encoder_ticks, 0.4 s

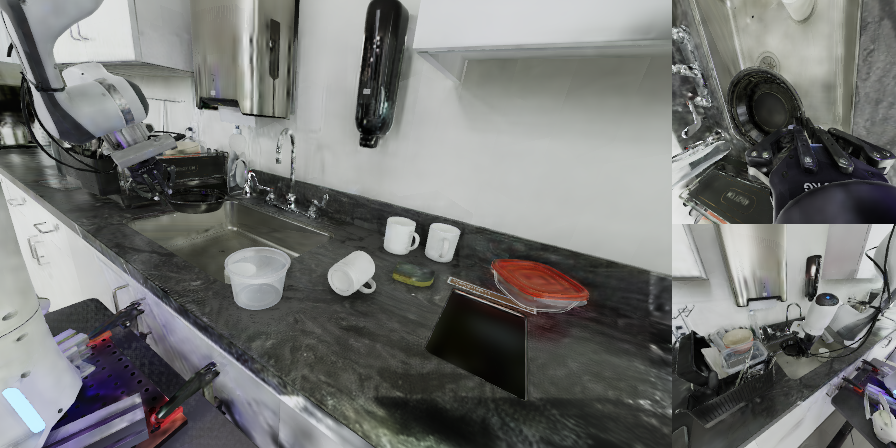R joints -4 7 50 -139 -49 148 4, 349 -395 71, -8 -38 -92, 15 91 -39, 12. Camera -461 -2 336, 48 -80 -35, -84 -54 10
2001,2127,2611,468,1494,3733,2091,12

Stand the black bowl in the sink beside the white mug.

1964,2185,2529,463,1322,3843,2040,0
